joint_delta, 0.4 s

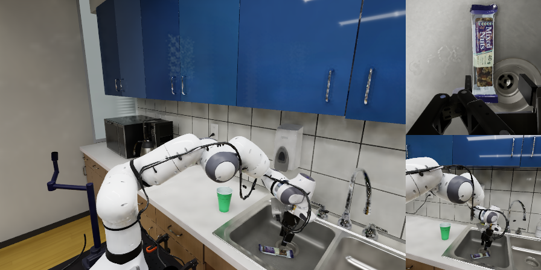R joints -29 62 7 -70 2 122 29, 648 -266 -51, -10 19 -98, 84 54 2, 60. Camera -239 -634 675, 67 70 -23, 72 -69 0

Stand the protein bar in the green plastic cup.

R508553492562491492496501
